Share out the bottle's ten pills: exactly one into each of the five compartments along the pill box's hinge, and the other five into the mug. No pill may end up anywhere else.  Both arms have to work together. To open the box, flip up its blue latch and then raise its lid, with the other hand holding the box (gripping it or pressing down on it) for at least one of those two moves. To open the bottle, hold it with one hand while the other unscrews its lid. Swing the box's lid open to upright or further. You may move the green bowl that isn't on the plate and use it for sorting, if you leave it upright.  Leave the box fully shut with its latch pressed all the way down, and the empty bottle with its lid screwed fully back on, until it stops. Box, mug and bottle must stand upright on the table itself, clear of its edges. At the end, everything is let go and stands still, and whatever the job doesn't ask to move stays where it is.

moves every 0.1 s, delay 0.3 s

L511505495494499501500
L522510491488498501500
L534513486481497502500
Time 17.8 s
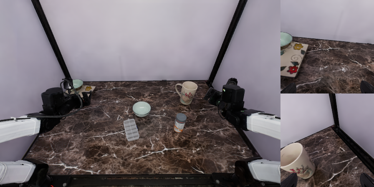C540 R598616384527532591590525465093 L420616386517528594597477489093

L538510486479495501500
L525509490482492501500
L521515488480491502500
L521519485478490504500
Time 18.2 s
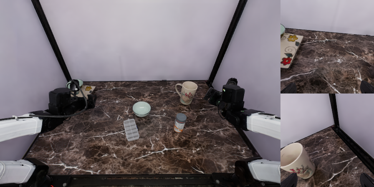C540 R598616384527532591590525465093 L428620383519539590597478489093

L520513488482491503500
L524512486481492502500
L523515484479490503500
L520511486482491503500
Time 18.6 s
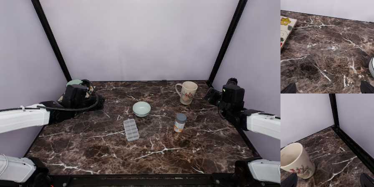C540 R598616384527532591590525465093 L439624379516556581598479496093

L525512484481492503500
L523514481480492504500
L520510484483492503500
L524512482481493503500
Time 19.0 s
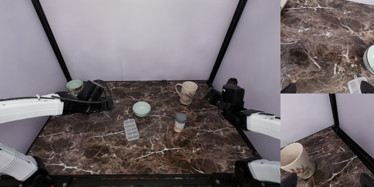C540 R598616384527532591590525465093 L448628375511571570598481504093

L525514478479493504500
L524511481481494503500
L528513478479495503500
L527515474477494503500
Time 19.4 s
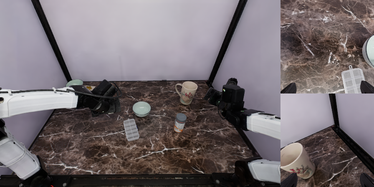C540 R598616384527532591590525465093 L456632372506582557598485512093

L524510478480495503500
L527513475478495503500
L525514472477495504500
L523510476479495504500
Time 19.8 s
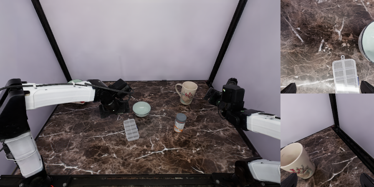C540 R598616384527532591590525465093 L467636369503591542598489518093

L521513477481496504500
L515514477483496504500
L513512480485497504500
L512510482487497504500
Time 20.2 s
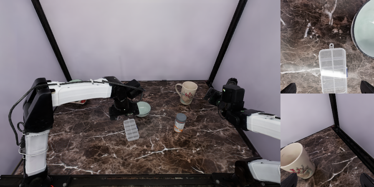C540 R598616384527532591590525465093 L477641365501597525597494522093

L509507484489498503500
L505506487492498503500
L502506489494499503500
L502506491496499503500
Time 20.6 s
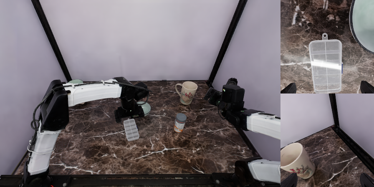C540 R598616384527532591590525465093 L482645362499599513597498525093

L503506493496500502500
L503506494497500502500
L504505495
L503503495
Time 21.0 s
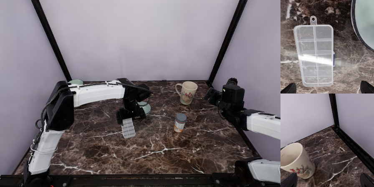C540 R598616384527532591590525465093 L484648361498600509596500526093

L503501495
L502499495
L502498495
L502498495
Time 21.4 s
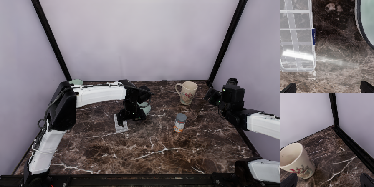C540 R598616384527532591590525465093 L484650361497600507596501526093

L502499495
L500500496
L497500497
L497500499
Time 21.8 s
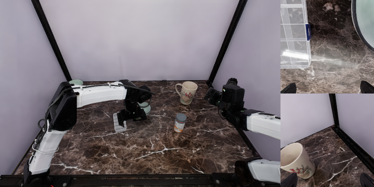C540 R598616384527532591590525465093 L485649361498600508597500526093

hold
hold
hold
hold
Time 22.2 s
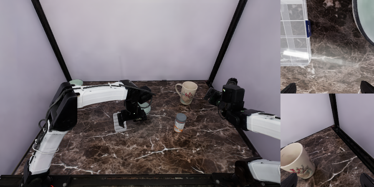C540 R598616384527532591590525465093 L485649360497600507597502526093

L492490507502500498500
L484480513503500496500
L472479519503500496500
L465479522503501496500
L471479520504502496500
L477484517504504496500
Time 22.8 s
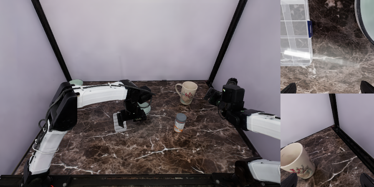C540 R598616384527532591590525465093 L483649360496600506596503527093

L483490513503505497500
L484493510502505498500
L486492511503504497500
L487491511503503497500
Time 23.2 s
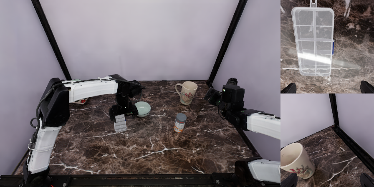C540 R598616384527532591590525465093 L473647366495600505596503529093

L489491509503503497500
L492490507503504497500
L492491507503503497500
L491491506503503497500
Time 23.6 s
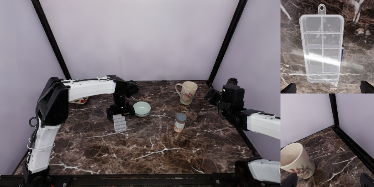C540 R598616384527532591590525465093 L469649368494600504596505527093

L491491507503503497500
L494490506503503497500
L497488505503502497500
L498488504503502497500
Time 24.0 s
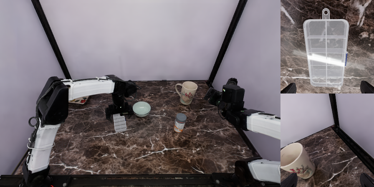C540 R598616384527532591590525465093 L467650369493600503596506526093

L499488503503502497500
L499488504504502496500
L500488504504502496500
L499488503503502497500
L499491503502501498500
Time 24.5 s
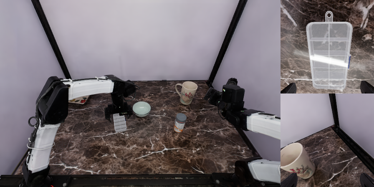C540 R598616384527532591590525465093 L466650369493600503596506526093

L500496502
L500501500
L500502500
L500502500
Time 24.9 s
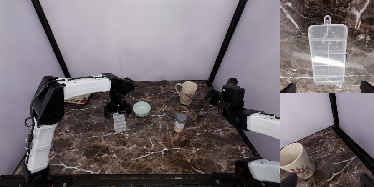C540 R598616384527532591590525465093 L465647370496600506597502525093

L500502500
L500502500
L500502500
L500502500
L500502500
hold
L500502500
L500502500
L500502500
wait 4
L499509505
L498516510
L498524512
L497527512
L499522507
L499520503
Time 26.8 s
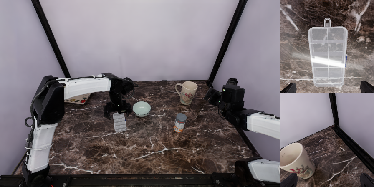C540 R598616384527532591590525465093 L465648372496600506597502525093

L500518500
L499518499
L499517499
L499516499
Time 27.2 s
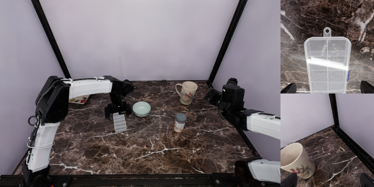C540 R598616384527532591590525465093 L465653374497600506597502526093

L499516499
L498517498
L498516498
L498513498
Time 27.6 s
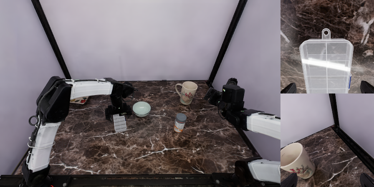C540 R598616384527532591590525465093 L465656374497600506597501526093

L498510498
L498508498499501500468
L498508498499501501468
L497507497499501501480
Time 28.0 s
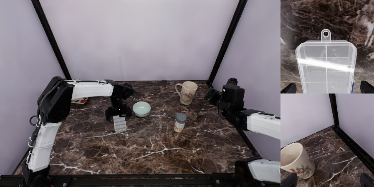C540 R598616384527532591590525465093 L465659374497600506597501525093

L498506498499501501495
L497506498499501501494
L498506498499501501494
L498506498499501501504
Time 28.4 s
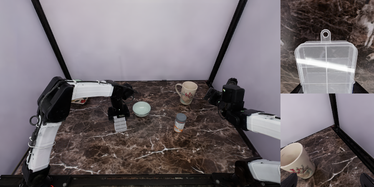C540 R598616384527532591590525465093 L465659374497600506597501525067

L498506498
L498506498
L497506498
L498506498
L498506498
L498506498
L498506498
L498492499500501500500
L499479499501501499500
L500475492501507499500
L502471487502513499500
L503472480502520499500
L504473475502524498500
L508476471502527498500
L511479471503528497500
L511481473503528497500
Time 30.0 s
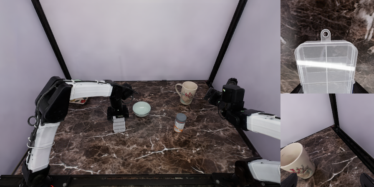C540 R598616384527532591590525465093 L464658372497600506599502516067

L511482475503528496500
L512483478504527496500
L513486479504527495500
L512486485504520495500
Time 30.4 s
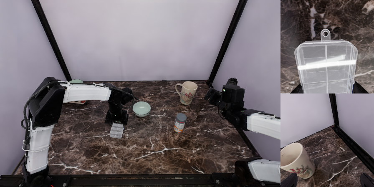C540 R598616384527532591590525465093 L464657363496600504599504490067

L511490491503513496500
L509493497503508496500
L507496498503505497500
L506498497502504497500
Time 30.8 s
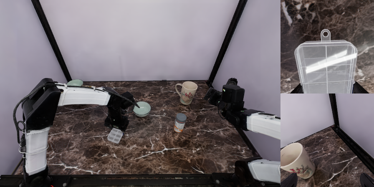C540 R598616384527532591590525465093 L465658356498600504595504469067

L507498497502503498500
L507500497502503498500
L506503496501502498500
L505505496
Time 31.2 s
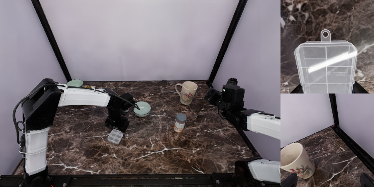C540 R598616384527532591590525465093 L466659356499600505594503465067

L503505495
L503505495
L503505495
L503504495
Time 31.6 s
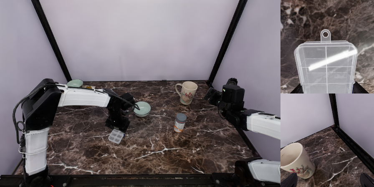C540 R598616384527532591590525465093 L467659357500600506593502464067

L503504495
L503504495
L503504495
L503505495
L503504495
R489494495500494499491 L503504495500502500526
R477488491501488497491 L503504495500502500526
R464485487500481496482 L504488496501502499519
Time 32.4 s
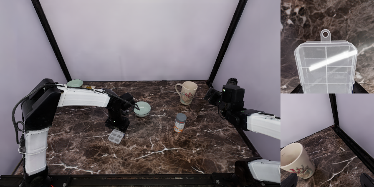C540 R598616384527532591590525465093 L467659357500600507593502464067

R457484484499476494487 L507470499502501497500
R466492487498480494492 L506466501503501496500
R464496487496479493488 L506455503503500496500
R461495487496478492488 L504447502503500496500
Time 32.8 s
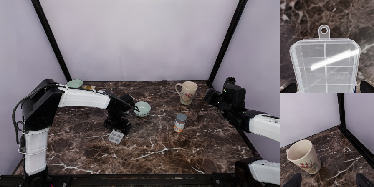C540 R591613382517530594593525475077 L466661356500600506593502463092

R466494489497481493492 L504451502503500496500
R463489488499481494489 L500455498504505493500
R461486487500480494490 L496462495505509491500
R462485488500481495493 L495467494505510491500
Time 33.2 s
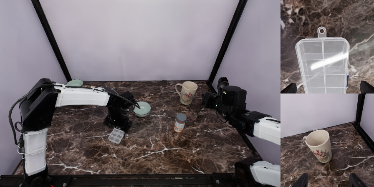C540 R581613378500534594598519493062 L468654356501600507593502463092

R460488488500482495492 L494473495506511490500
R459492488500483495492 L497479499508512488500
R454496487499482495495 L497483500508513487500
R453500486499483495500 L498482502509513486500
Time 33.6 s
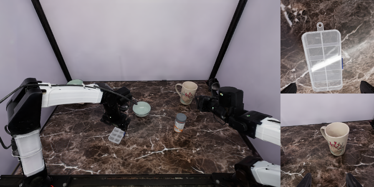C540 R570613374485537591598514510051 L466647354506599509590498456092

R454499487500484495500 L501480505510513484500
R454498486501486496500 L503481504510513484500
R467494491502490497500 L505482505509511486500
R468492493503492498500 L505482505509511486500
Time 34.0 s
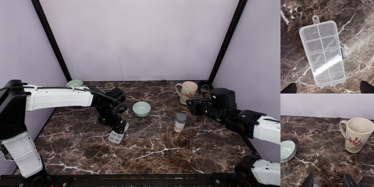C540 R556615369470542586595511528045 L463647351515598511584493446092

R467492494504492499500 L505482505509512486500
R459494491504490499500 L502483503509513485500
R465491494504492500500 L504481504509510486500
R466490496505492501500 L505481504509511486500
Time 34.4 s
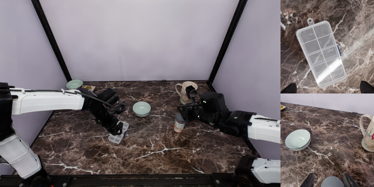C540 R544619364461547579591508540045 L462646350525596513576489437092

R464489497505491502500 L506480504509512485500
R457493494505488502500 L503481503510513484500
R464492495505490502500 L504481503509510486500
R462493494504488502500 L505480503509512485500
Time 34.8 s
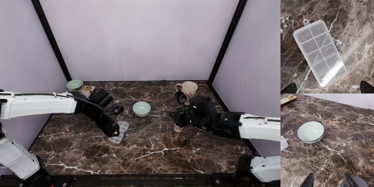C540 R534624359454551573586505550045 L461646349534593514569486429092

R459493493504485502500 L506480503510513485500
R454496492503483502500 L503482501510514484500
R452502489503480501500 L502481501511515483500
R451504488502478502500 L504478500512517481500
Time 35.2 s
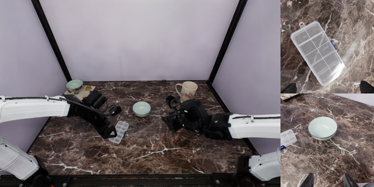C540 R525628356449553568581503559045 L459646349544589514560483422092

R455501490503480502500 L505478501511517482500
R454501489502478503500 L505479500511518482500
R452501488502477503500 L505478498512518482500
R455499489502479503500 L504480497511517483500
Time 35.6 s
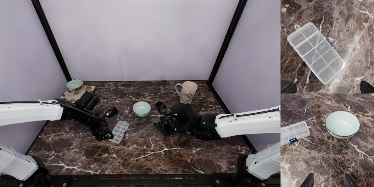C540 R514636353441558557570502571045 L457646347554583513548482414092

R454503489502479503500 L503480497511517482500
R454505489502478503500 L503480498511518482500
R456504491503480503500 L503482497510517483500
R456508495503484503500 L502482495511519482500
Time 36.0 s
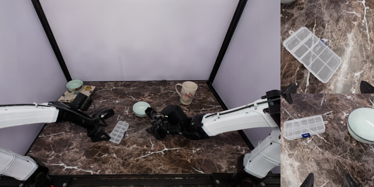C540 R505642350434561544557502582045 L455645346564576509534482408092

R457507499504487505500 L502484493510520481500
R463503502504491506500 L502486494509517483500
R468501505504493506500 L502488493509519482500
R471497506504495506500 L502488491509520482500
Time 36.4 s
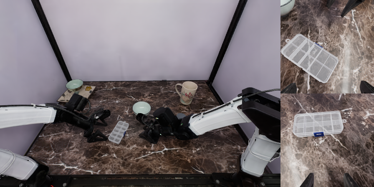C540 R495650347431564532544502590045 L454644345574567504519485403092

R473492506504496507500 L502488493508517484500
R478489503504497506500 L504493491507516484500
R484486501504497506500 L507495489507516484500
R486484500504497506500 L507498490505514485500
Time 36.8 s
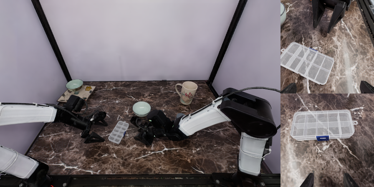C540 R489656348430565529540503591045 L453644344581558497503490401092

R487484501504497506500 L507498493504510488500
R488485501503497505500 L508495497504506490500
R488486501503497505500 L508494499503503492500
R489487501503498504500 L509495500502502493500
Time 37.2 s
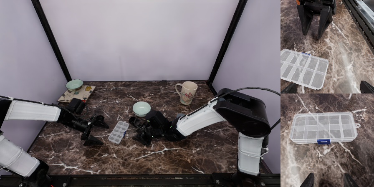C540 R487657349429564529540503592045 L454646341585551488489495401092

R492490500502498503500 L509497500500502494500
R496495500 L510496499499502494500
L508494499498501495500
L506492498498501495500
